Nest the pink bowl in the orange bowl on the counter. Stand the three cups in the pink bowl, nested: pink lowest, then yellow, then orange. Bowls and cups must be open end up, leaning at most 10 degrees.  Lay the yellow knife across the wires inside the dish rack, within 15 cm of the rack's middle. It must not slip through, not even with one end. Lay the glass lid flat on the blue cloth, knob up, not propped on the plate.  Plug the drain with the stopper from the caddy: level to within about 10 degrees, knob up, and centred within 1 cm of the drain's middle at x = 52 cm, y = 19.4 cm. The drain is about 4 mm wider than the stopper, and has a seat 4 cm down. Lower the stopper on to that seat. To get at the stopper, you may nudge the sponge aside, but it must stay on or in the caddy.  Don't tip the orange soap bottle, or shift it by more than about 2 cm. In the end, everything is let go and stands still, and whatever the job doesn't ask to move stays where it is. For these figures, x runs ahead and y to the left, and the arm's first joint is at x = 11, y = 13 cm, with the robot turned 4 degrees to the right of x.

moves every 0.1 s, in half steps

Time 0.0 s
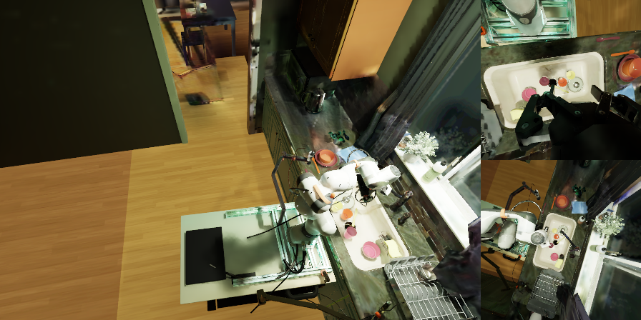C553 R701864462484598512498487599087e600775415

R517518493498508499495
R533538488499518497495
R560568477498532495488
R579590467497544496491
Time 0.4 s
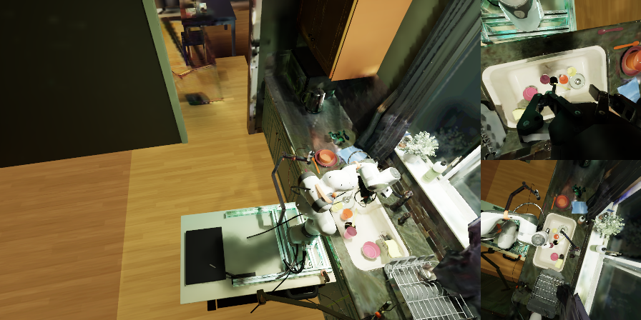C553 R706869460488598513506487599077e602775416

R588604463497552496485
R595610462497554496491
R594612464497556496486
R593610466497556496493
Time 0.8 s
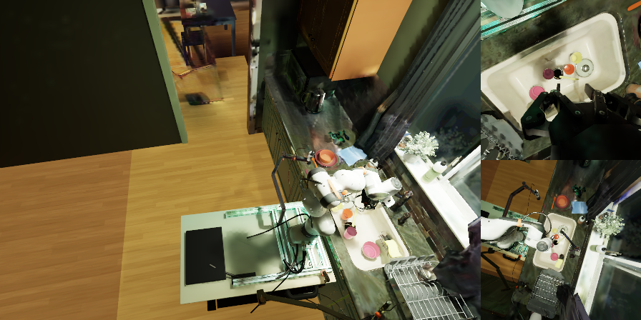C553 R719884454496599514530488595060e614771420

R587608464497556496487
R581606462498556495493
R572602454498556495487
R564600448500558496492
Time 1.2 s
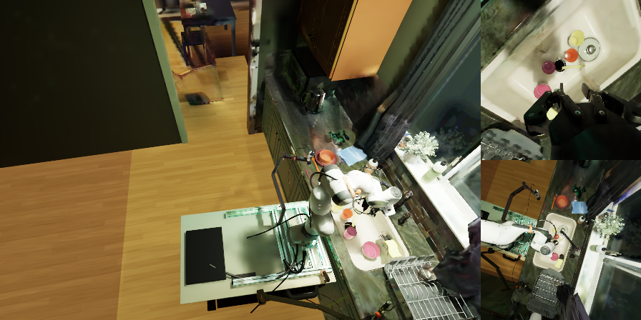C553 R730899447503599513553488584047e630770423

R553594438500558496490
R545592431498558495500
R532588422498556495494
R523584415498556495500
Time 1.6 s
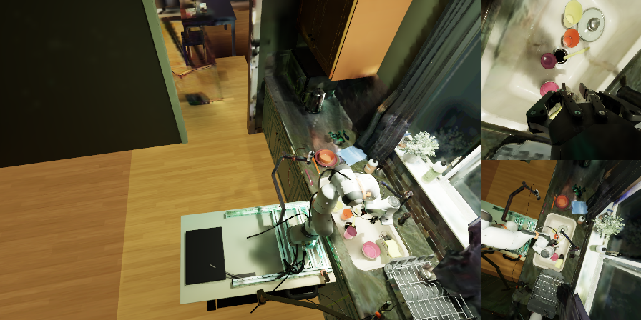C553 R737912436510599510574486566038e643771423

R507578402499556493500
R495574393499556493500
R482574384499556493500
R472574379499556493500
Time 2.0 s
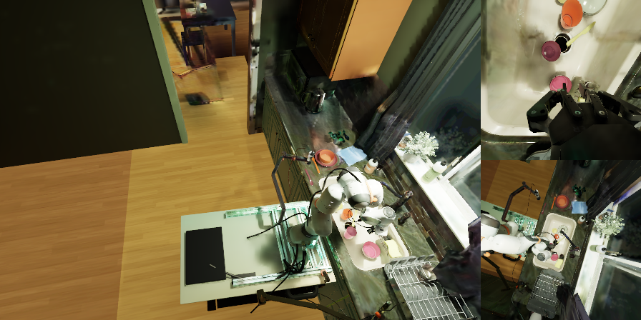C553 R736923420516598506588483544036e653774421

R471590385498552495500
R473608393497544494500
R481632420497532496500
R490652442498522499500
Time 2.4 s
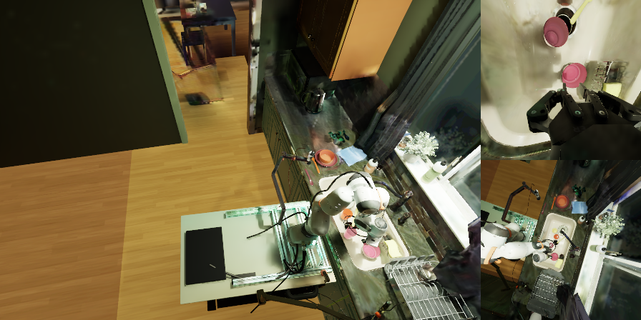C553 R730937405520598499595480524036e666780414

R505650469502514501500
R516640486504508500500
R523600499
R523560503
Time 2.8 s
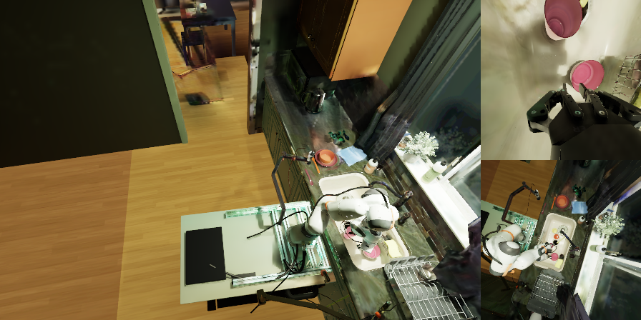C553 R729954402519598498597482518036e683793401

R523528503
R520508501
R518498500
R513498498
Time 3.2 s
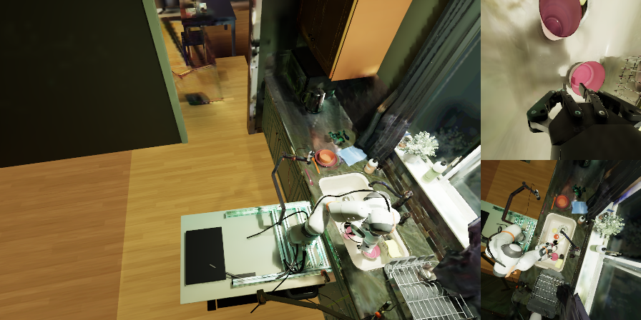C553 R731957403520598499596481518036e685797398

R509500496
R505502496
hold
hold
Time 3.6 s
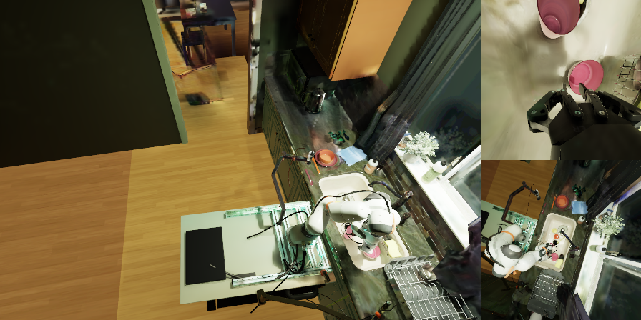C553 R732956402520598499596480519036e685797397

R498502504
hold
hold
hold
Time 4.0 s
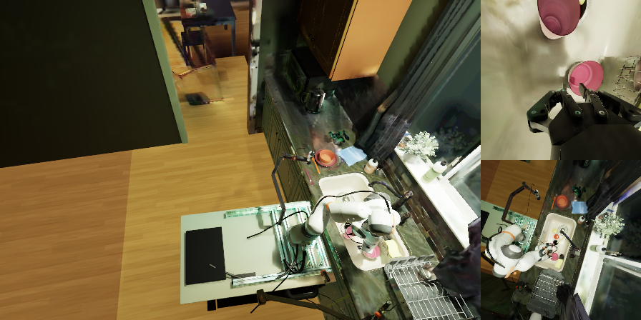C553 R732957402520598500596480519036e686798397

hold
R502518501
R503538504502500501500
R504550505
R508558502
R508554498504502502500
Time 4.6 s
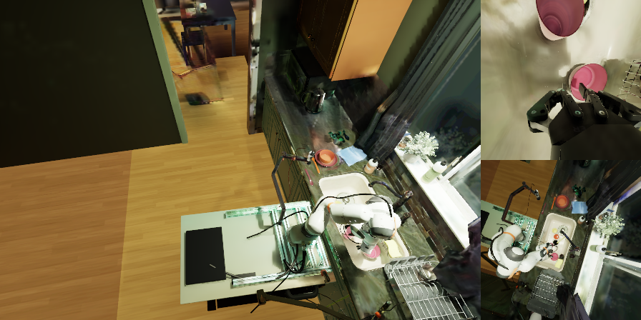C553 R732962404520598501596480520036e689802394

R508546493
R507534490
R506524489
R505514491
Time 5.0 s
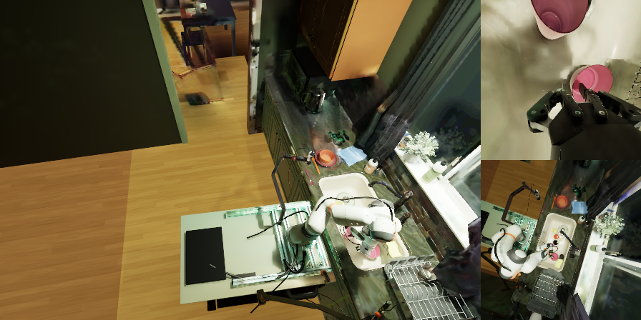C553 R733967404520598502596480518036e691807392

R502508492
R499504493
R499504493
R498504492
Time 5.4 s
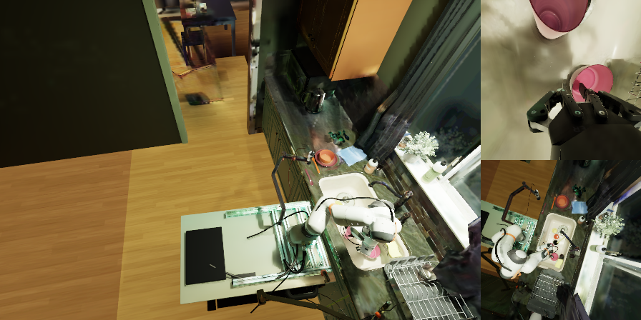C553 R733967404520598502596480518036e692808392

R499504493
R500504496500500500463
R501504498500500500463
R500502500500500500466
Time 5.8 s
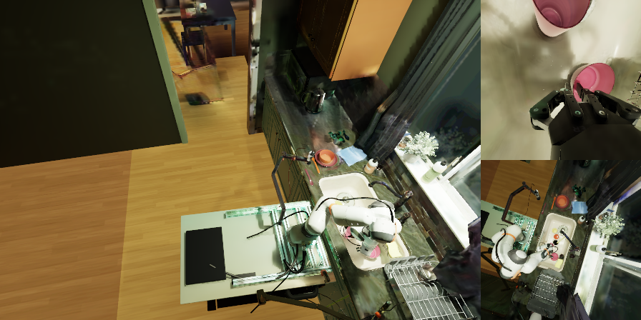C553 R733968403520598502596480519019e692808391

R499502502500500500476
R499500502500500500486
R500500500500500500495
hold
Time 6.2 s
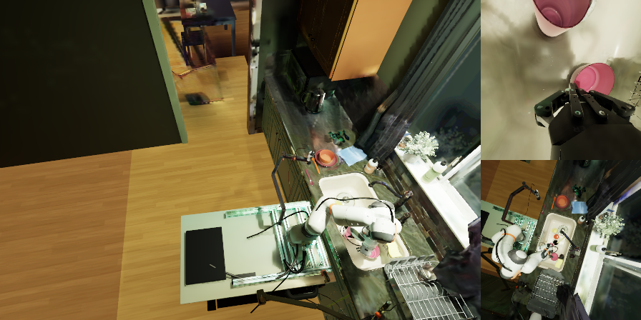C553 R733968403520598502596480519003e692807391

hold
R489474499
R479450498
R462406496
R444366495
R432336505
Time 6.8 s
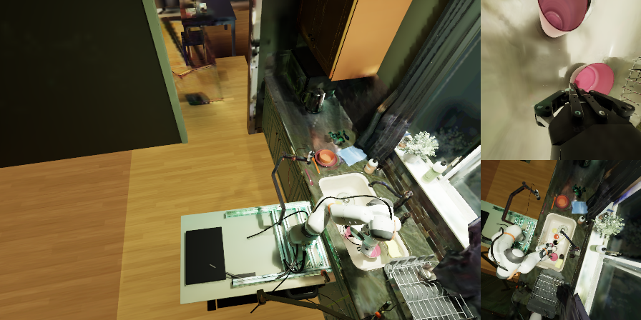C553 R731960402521598501596479520003e686800393

R421320512501498503497
R428336550501490503497
R437360584498482504497
R457406615497476505497
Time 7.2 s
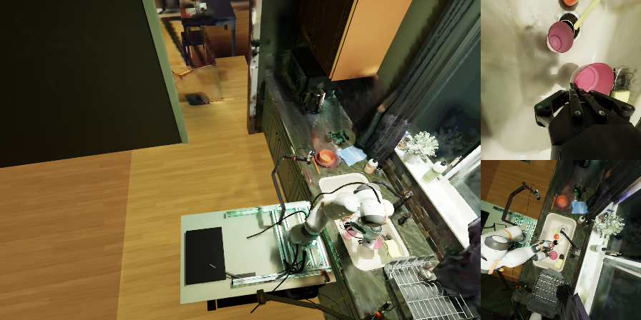C553 R727940411522597505593477528003e669782404

R474446631494474506497
R489468641495472504497
R500478649497470505497
R501474652500468504497
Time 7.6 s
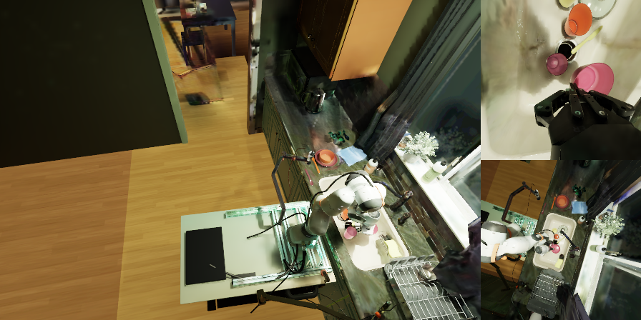C553 R726936432519598507587480545003e664778420

R504466651501466503497
R496450649501466503497
R485440644501466503497
R471426636501466503497
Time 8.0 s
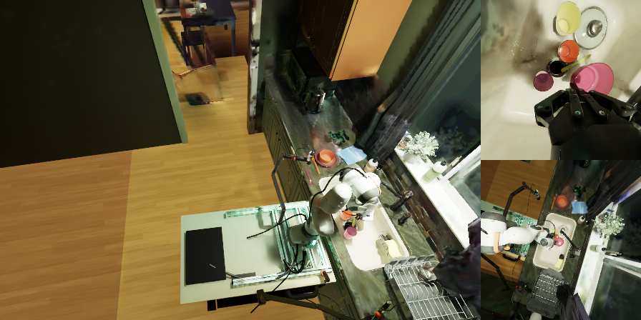C553 R727932456517598510576480562003e659776430

R458414630501466503497
R447402617500466504497
R440394609500468504497
R430386601498468504497
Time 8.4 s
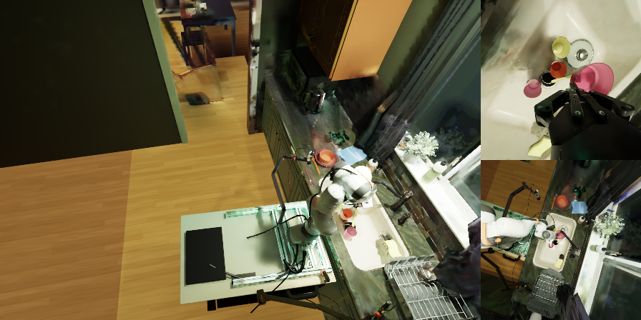C553 R721920476514598514562480576003e646773431

R422380597499468502497
R415380593499468502497
R414380590499468502497
R415388593499468502497
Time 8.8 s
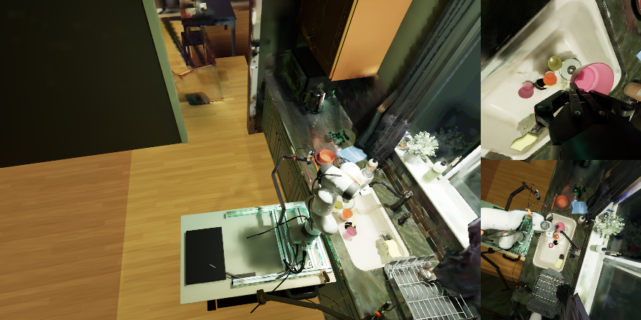C553 R711905491511598516547480586003e630770428

R417394601499466502497
R420410612498464504497
R425422621500462504497
R432440629500462504497
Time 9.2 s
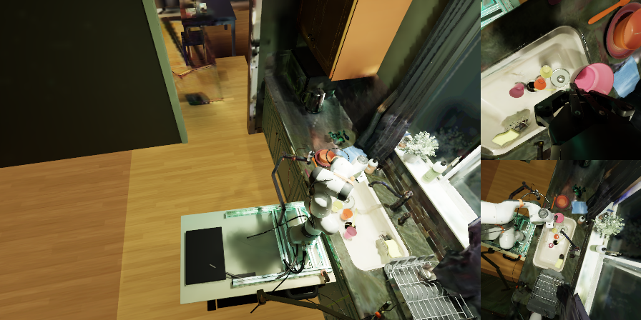C553 R701892509509598518529480593003e622770425

R440454635497460505497
R447474642497460505497
R454490650496458507497
R464510657495460509497
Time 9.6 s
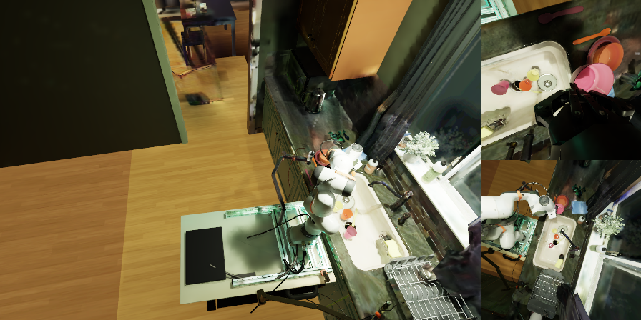C553 R693886529507598520510479597003e627771430

R469524660495460509497
R476534664497462510497
R477540667497464510497
R480538648497472510497
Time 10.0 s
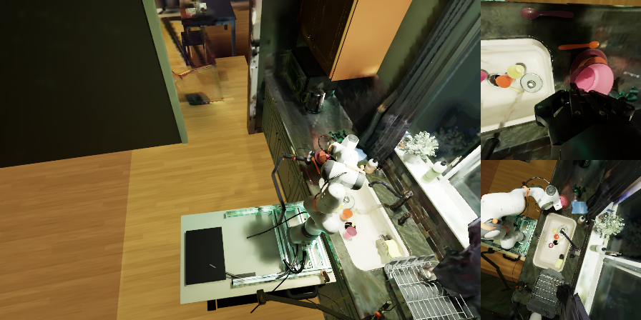C553 R690890551502598520489480597003e642774441

R482534633497478510497
R484520589495488509497
R488508552495494509497
R489498526494500506497
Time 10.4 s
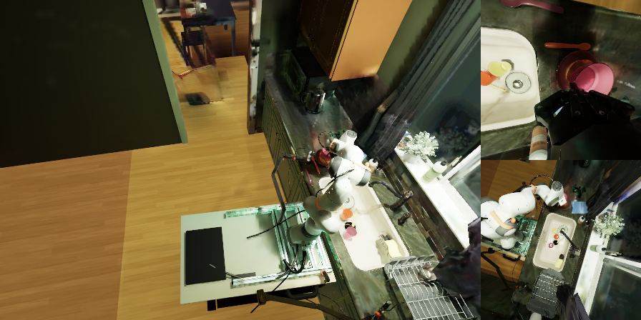C553 R690895563498598520481480596003e653779450

R490490510495502504497
R486488504
R486490501
R486492501
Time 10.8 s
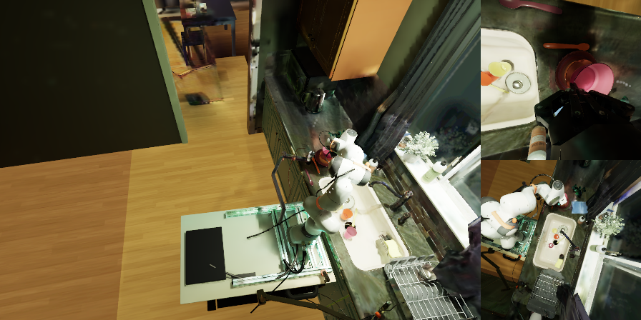C553 R689894564497598519481481596003e654780450

R490494502
R496496500
hold
hold
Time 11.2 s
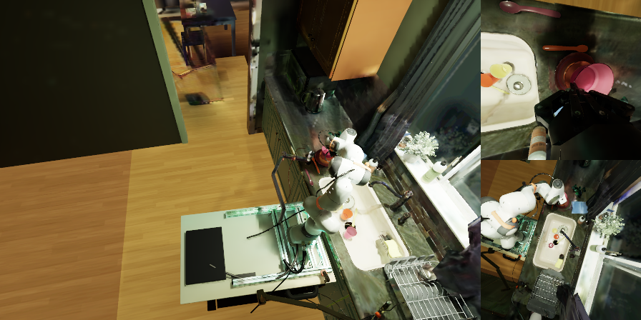C553 R688893565496598518482481597003e654780451

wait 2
R499520502505500498497
R497540505508500498497
R497560505508500498497
R498574504507500499497
R500572504
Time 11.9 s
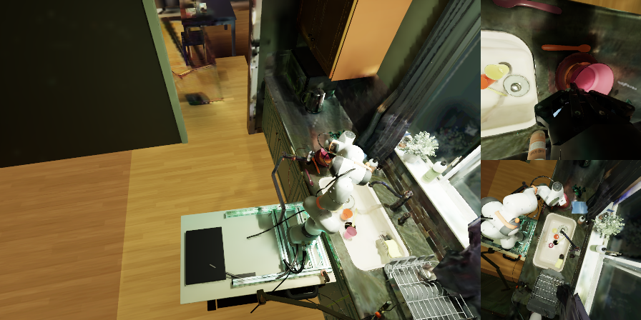C553 R687900565496598520482480596003e656781452

R503562504
R504540505
R503522504
R503510504
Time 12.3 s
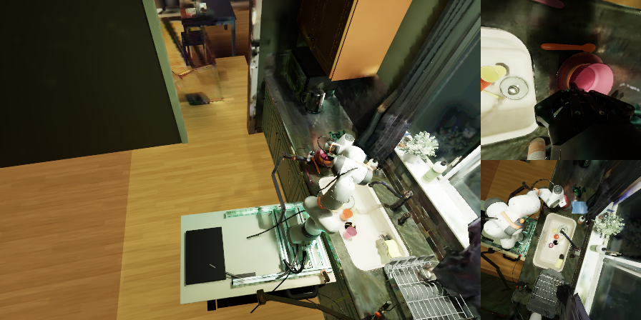C553 R688905565495598520482479596003e659784454

R503506504
R503504504
R503504504
R502506501
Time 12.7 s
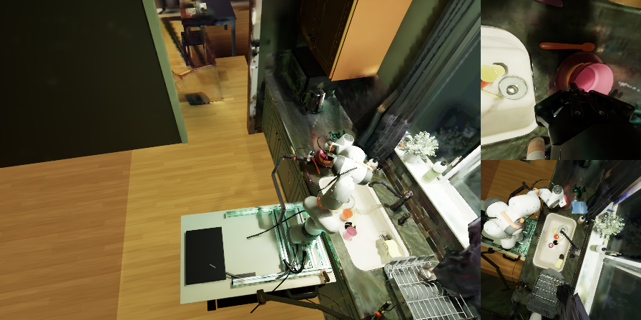C553 R688905566496598521482478596003e659784454

R501506498
R499504497
hold
hold
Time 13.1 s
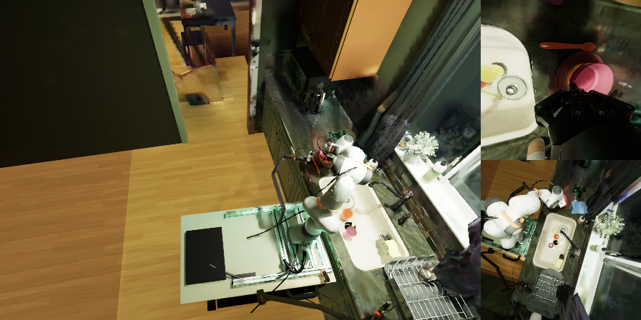C553 R688906566497597522482478596003e659784455

hold
hold
R501498498500500500522
R501500498500500500521
